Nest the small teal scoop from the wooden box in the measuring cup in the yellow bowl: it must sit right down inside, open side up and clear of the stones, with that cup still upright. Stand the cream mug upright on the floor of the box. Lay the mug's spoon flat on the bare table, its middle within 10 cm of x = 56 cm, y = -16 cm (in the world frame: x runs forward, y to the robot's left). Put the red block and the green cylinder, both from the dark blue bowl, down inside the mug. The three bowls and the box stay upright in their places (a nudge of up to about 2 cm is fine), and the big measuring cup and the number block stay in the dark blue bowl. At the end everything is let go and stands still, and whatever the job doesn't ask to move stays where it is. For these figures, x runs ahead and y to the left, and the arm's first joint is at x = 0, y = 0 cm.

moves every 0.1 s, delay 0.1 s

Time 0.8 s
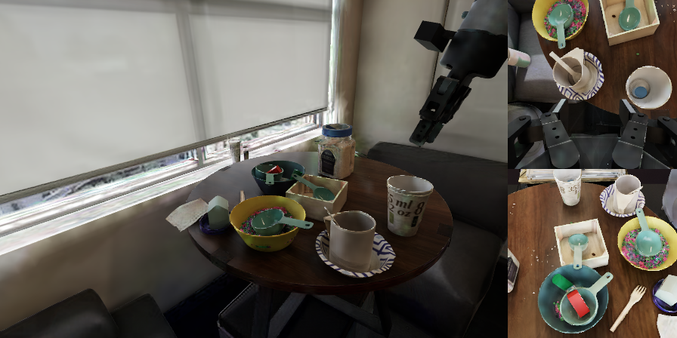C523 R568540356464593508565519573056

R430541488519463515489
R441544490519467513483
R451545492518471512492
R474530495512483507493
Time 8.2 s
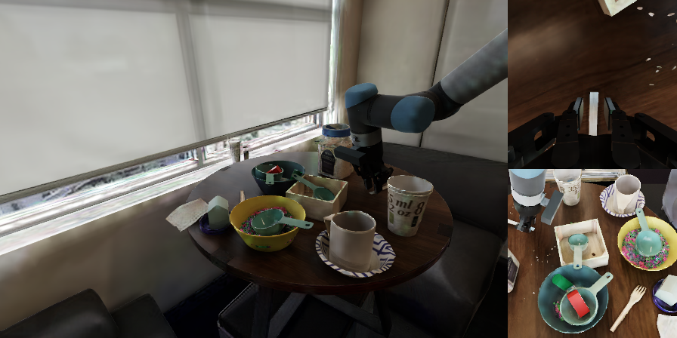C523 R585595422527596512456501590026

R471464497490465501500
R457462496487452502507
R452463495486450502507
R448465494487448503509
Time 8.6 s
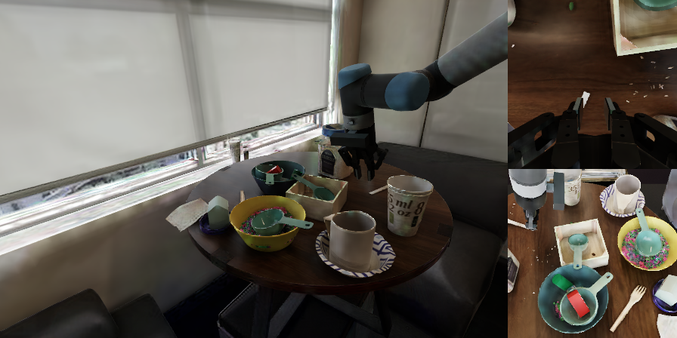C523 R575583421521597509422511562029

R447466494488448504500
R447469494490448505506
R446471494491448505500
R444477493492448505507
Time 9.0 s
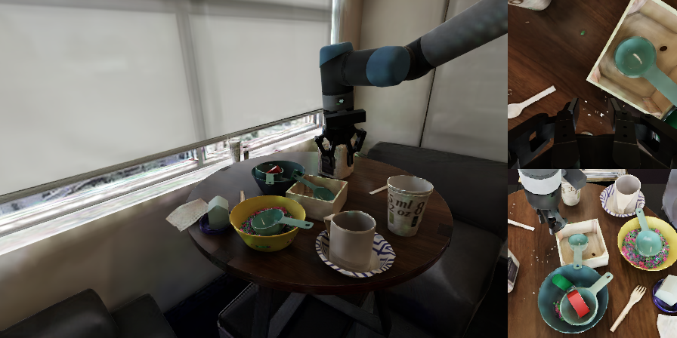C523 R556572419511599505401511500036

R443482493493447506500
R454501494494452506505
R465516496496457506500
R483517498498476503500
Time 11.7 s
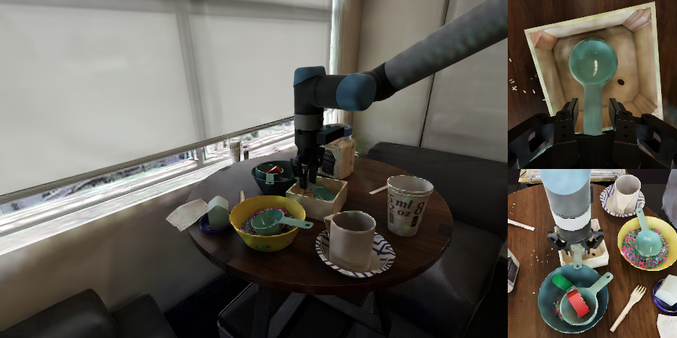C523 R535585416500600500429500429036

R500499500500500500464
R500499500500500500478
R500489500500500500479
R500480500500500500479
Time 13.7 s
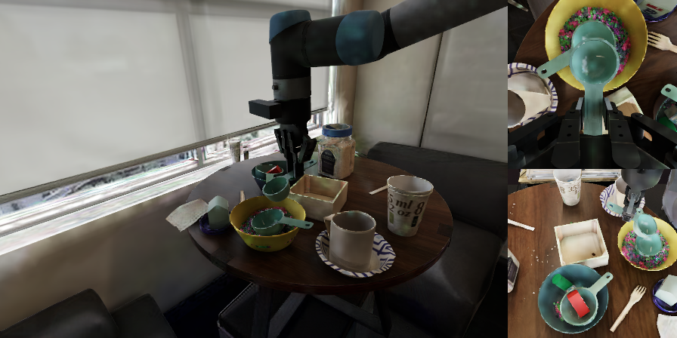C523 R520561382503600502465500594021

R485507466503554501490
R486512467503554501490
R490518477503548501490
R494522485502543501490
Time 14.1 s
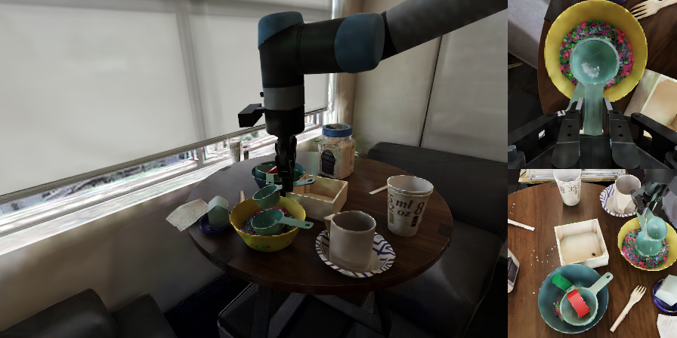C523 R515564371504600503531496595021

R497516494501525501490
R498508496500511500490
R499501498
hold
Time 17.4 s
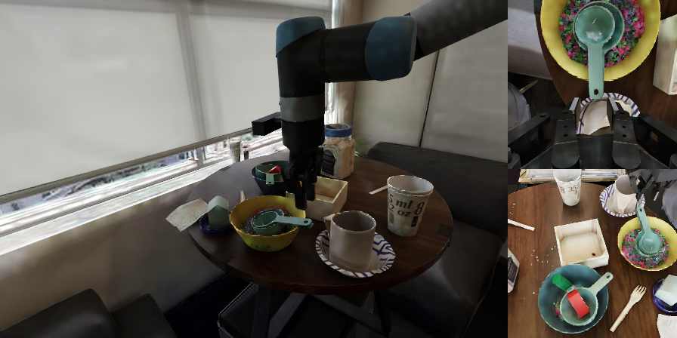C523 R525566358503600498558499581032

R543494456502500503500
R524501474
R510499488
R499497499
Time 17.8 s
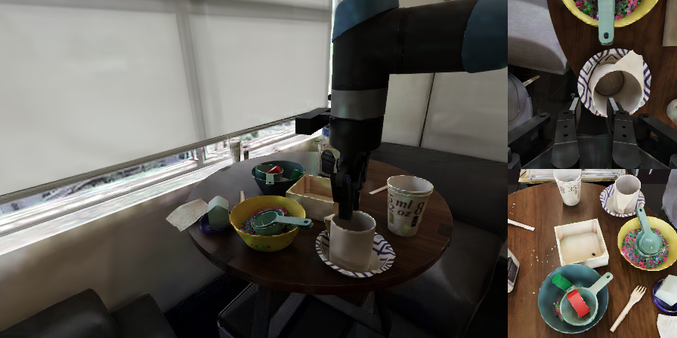C523 R538564344501600500558500581032

R500498499
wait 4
R501513500500499500494
R501526500500498500494
R501533500500498500494
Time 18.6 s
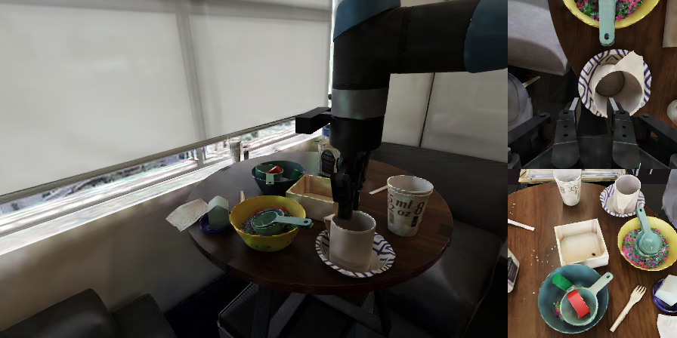C523 R538565344500600500558500582029

R500530500
R500523500
R500519500
R500511500
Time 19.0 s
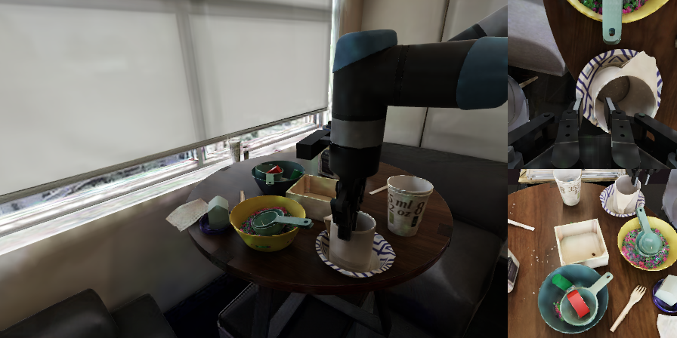C523 R538575344500600500557500582026

R500507500
R500503500
R500503500
hold
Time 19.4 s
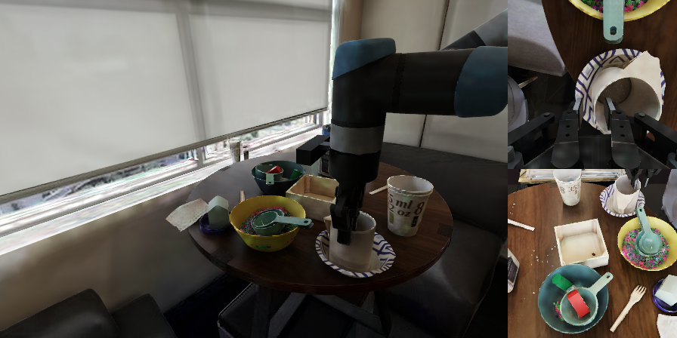C523 R538576344500600500557500582026

hold
hold
hold
R500500500500500500474
R500499500500500500474
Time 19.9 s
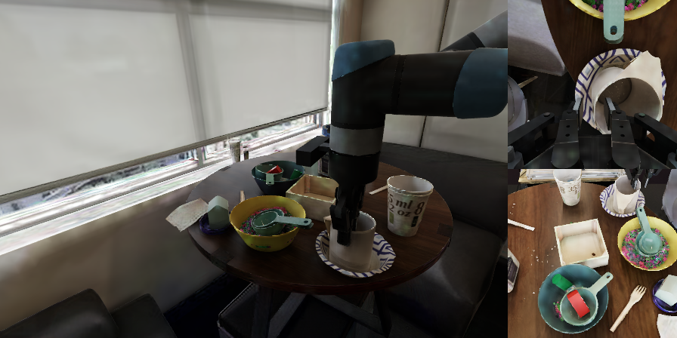C523 R538577344500600500557500582026

R500499500500500500474
R500499500500500500488
R500489500500500500495
R500478500500500500495
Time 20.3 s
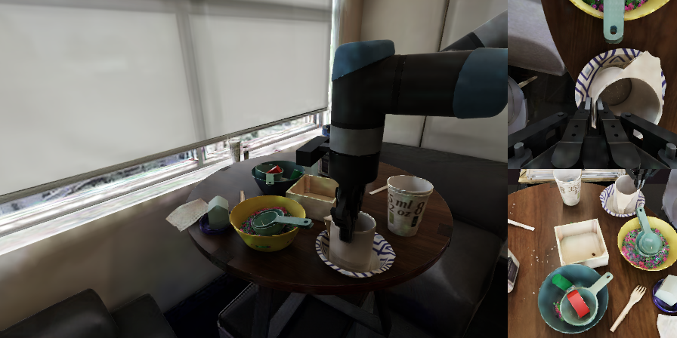C523 R538577344500600500557500582005

R500461509500500500495
R499451518
R499455544
R499467563
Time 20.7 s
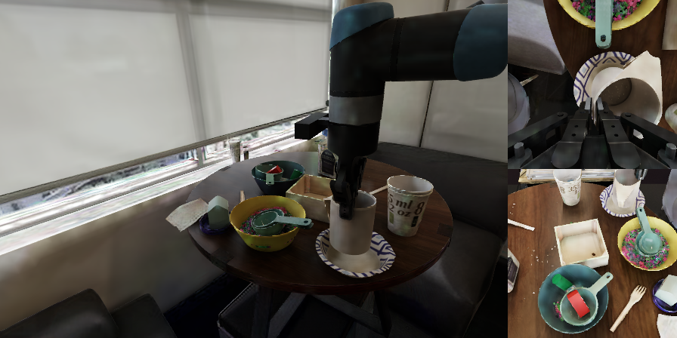C523 R538564348501600500556500583005

R499479579
R499483579
R499488580501501499495
R499490580
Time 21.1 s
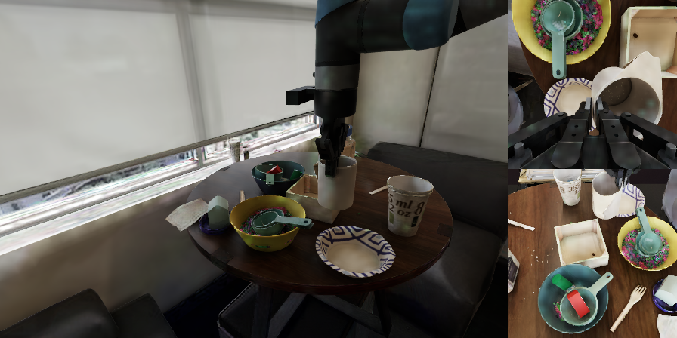C523 R538556374501600500556500583005

R500500572
R500508562
R501510536
R500504516
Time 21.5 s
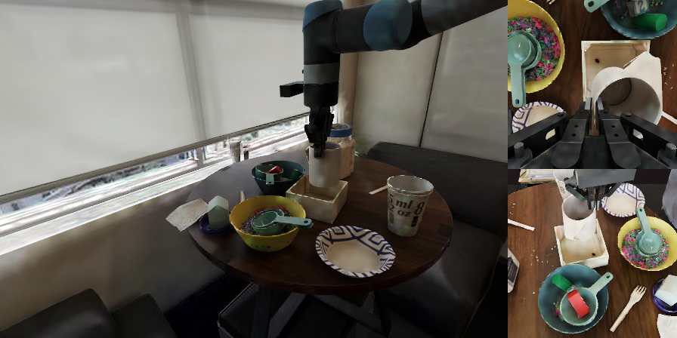C523 R537557398502600501557499582005

hold
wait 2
R501511501
R501524501
R501535501
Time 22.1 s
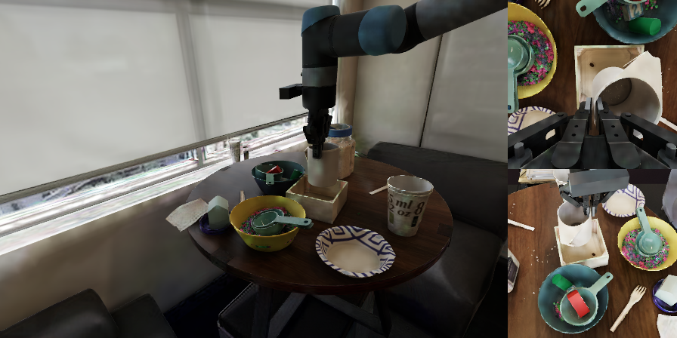C523 R538559400501600501557499582005

R500536501
R500531500
R501527500
R501520499
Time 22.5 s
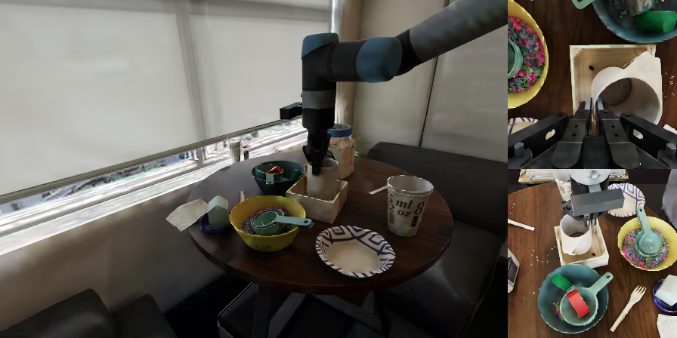C523 R537570401501600501557499582005

R501517500
R501510499
R501507499
R501503499
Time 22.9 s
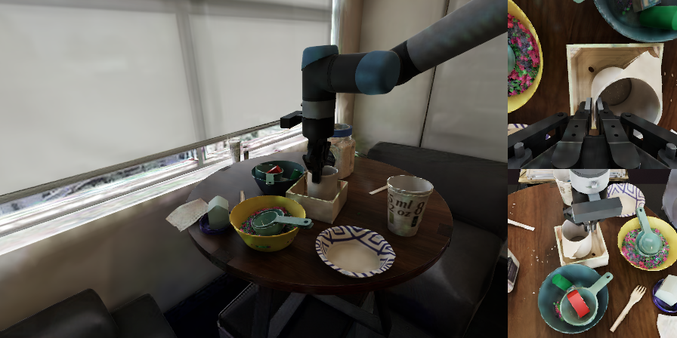C523 R538575401501600501557499582005

R500502500
hold
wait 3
R500501499500500499519
R500500499500500499519
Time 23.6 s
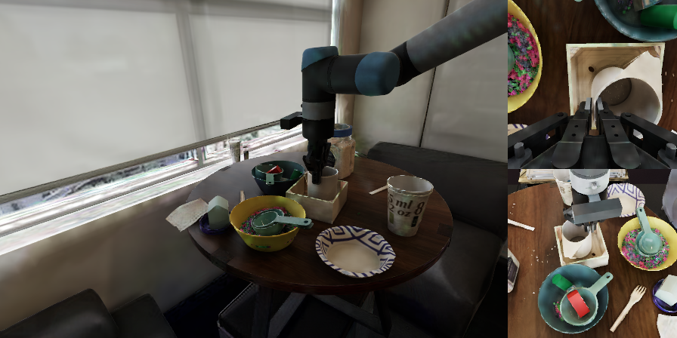C523 R538576401501600501557499582005

R500491500500500500519
R500482500500500500510
R499467504500497501500
R499457508499495502500
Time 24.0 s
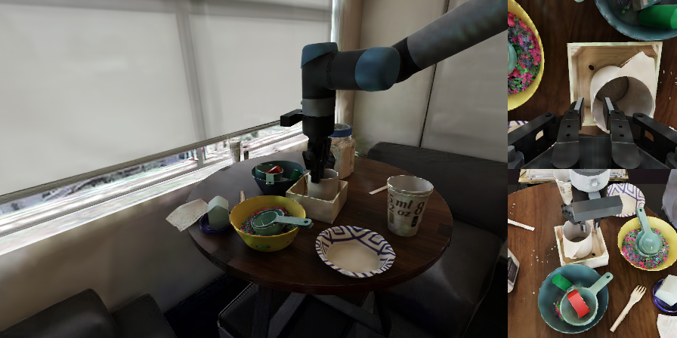C523 R538573400502600500557498582023

R497462531496487507507
R496474552494481511507
R495489569493476513512
R495494570494476514506
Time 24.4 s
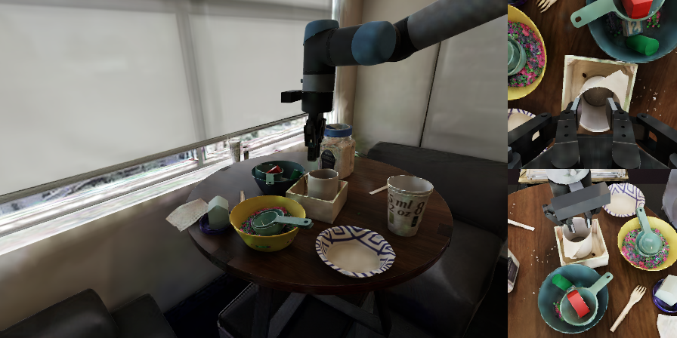C523 R537562413494600495542507591030

R494505568494476514511
R493513567495476515506
R493527549496479513509
R493536532497482513500
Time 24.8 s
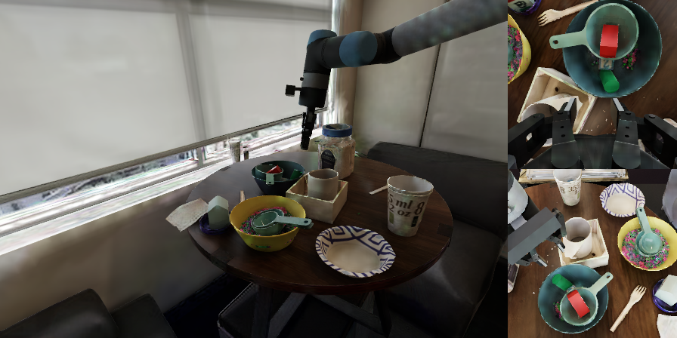C523 R535564437480597484511519598041

R496527511498489507500
R498511506500495504500
hold
hold
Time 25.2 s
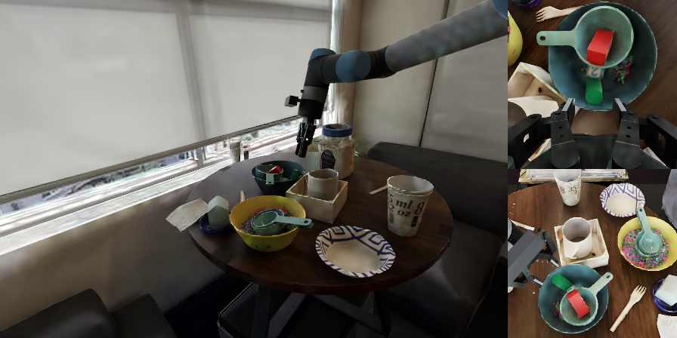C523 R533572442474594479496521598044

R499498500
R500498500
R500498500
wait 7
R496512497499500500492
R493525495499499501492
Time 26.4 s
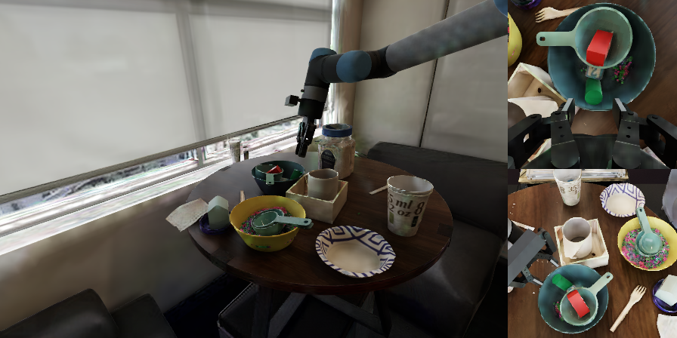C523 R533572442473594479496520598044

R491532493499499501492
R492530493
R494524494
R495521495
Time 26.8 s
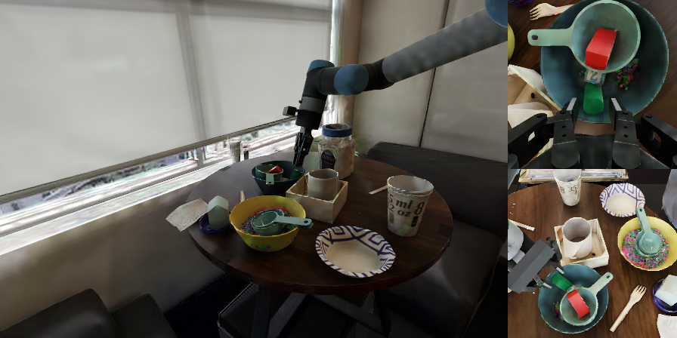C523 R531580440472594479495521598036

R497514496
R498510497
R500506498
R500506499
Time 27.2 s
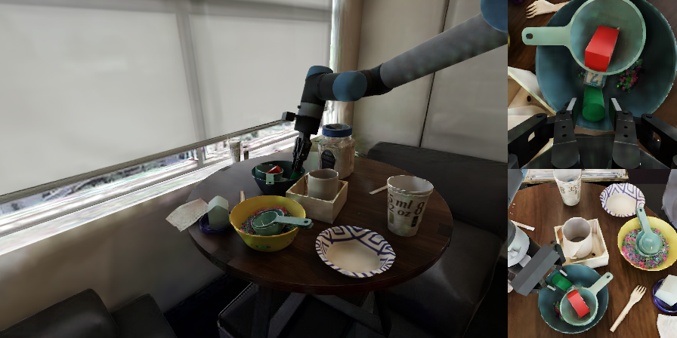C523 R530583440472594479495521598036

R500505499
R500504499
hold
hold
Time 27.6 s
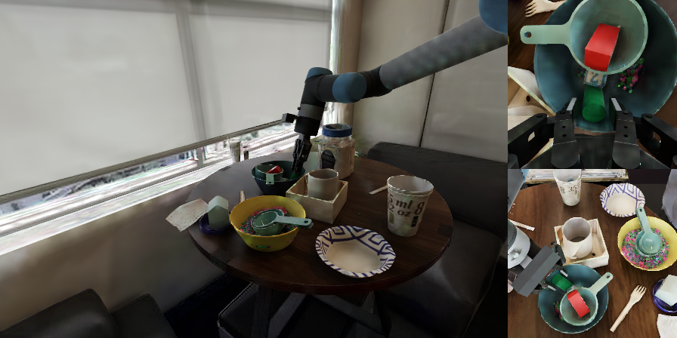C523 R530585439473594478495521598036

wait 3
R500500500500500500463
R500500500500500500463
R500499500500500500464
R500499500500500500474
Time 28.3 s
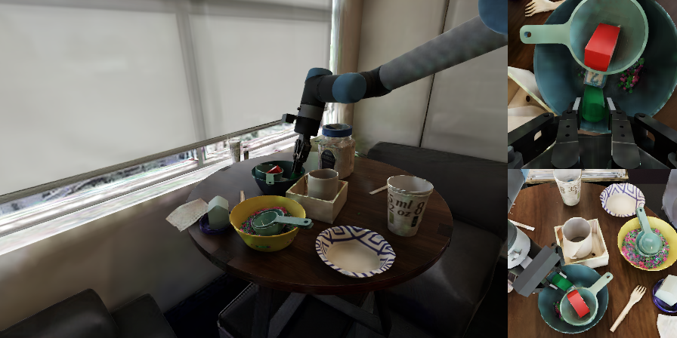C523 R530585439473594478495521598026

R503490501500500500474
R505481502500500500474
R510463505
R513451508
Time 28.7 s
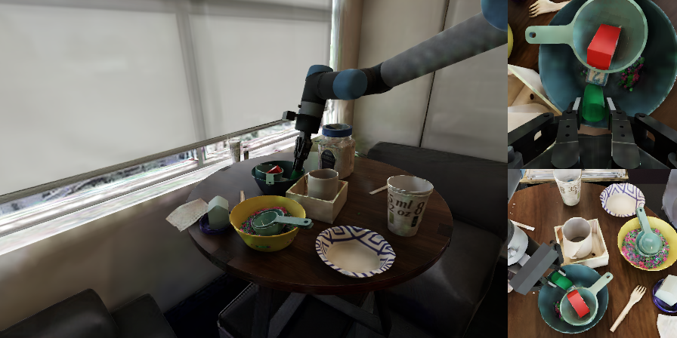C523 R531582439473594478495522597026

R515442502510485500490
R514442495518470499490
R514449478524457497490
R514455468524455496490
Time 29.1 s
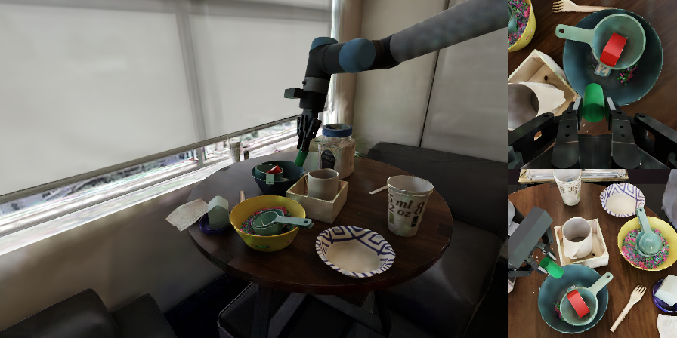C523 R535564439478596484473510596026

R514466456523454493490
R514470454521453492490
R514482449519453488490
R515489448518453487490
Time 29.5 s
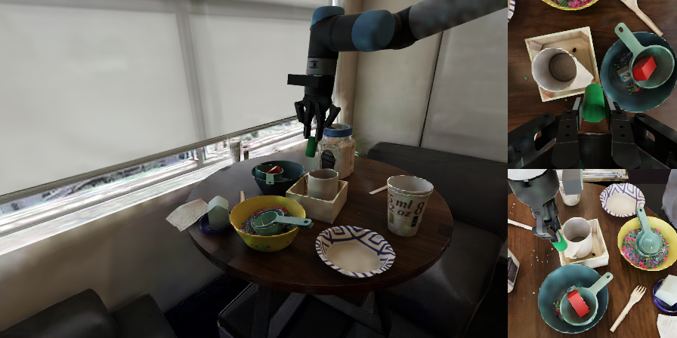C523 R540553423491600502425492565026

R511507461515459487490
R508520475512463487490
R503518491507479492490
R502507496503491496490
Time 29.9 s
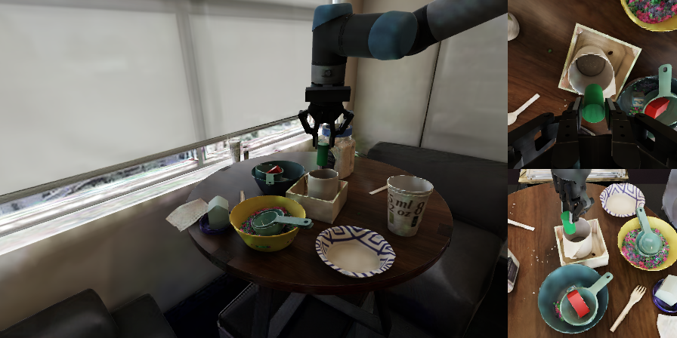C523 R543557410502598517402499520026

R500498501
R501498501
R501498501
hold
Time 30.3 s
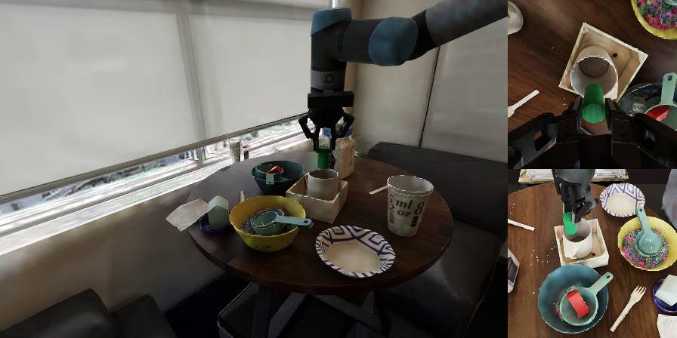C523 R543558410504598519401500516026

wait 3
R500512501502500500490
R500525501503500500490
R500536500
R499537499
R499534499
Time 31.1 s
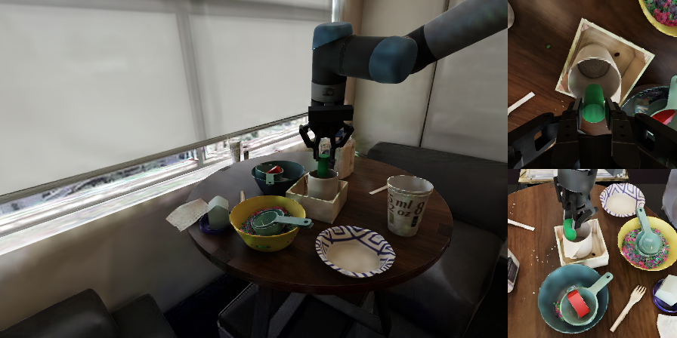C523 R544565410503598522401500516026

R499530499
R500523499
R500520499
R500512499
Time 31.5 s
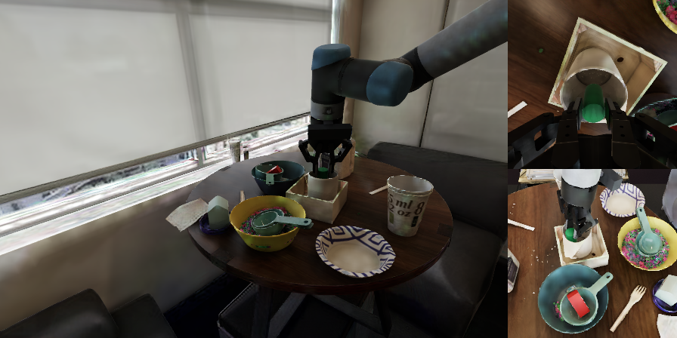C523 R543574411503598522401500516026

R500508499
R500504499
R500504499
R500503499
R500503499
R500503499
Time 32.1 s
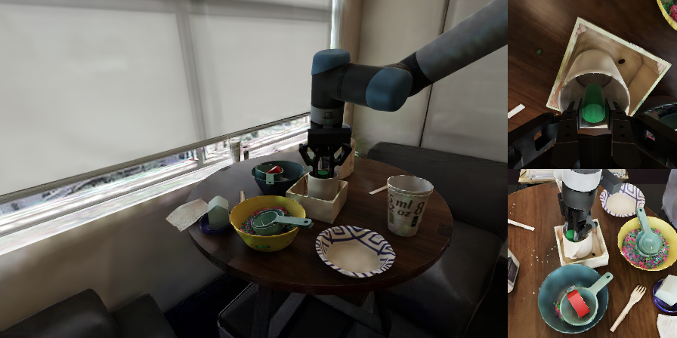C523 R544576410503598522401500516026

R500502499
hold
hold
hold
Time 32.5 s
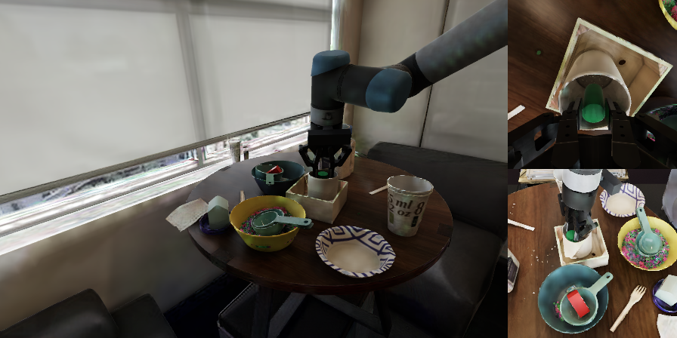C523 R544577410504598521401500516026

R500500500500500499514
R500500500
R499499500
hold
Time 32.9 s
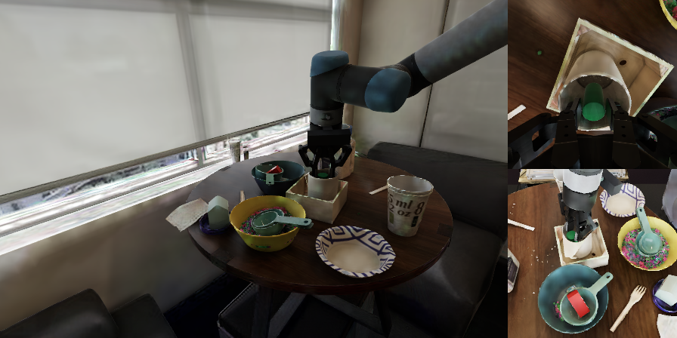C523 R544577410504598521401501516032

R499488499
R499478498
R496469503500512509500
R492467510499524518500
